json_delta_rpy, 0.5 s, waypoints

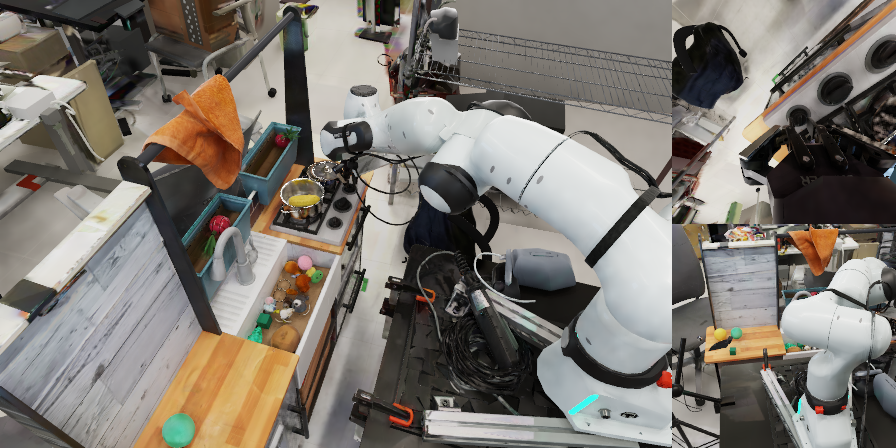R 605 -518 45, 11 -9 -99, 61 79 -1, 30. Camera 279 460 926, 25 -65 -72, -93 -36 0

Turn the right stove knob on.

{"arm": {"position": {"x": 0.6, "y": 0.2, "z": -2.7}, "rotation": {"roll": 0.0, "pitch": -0.3, "yaw": 0.0}, "grip": 0.00}}
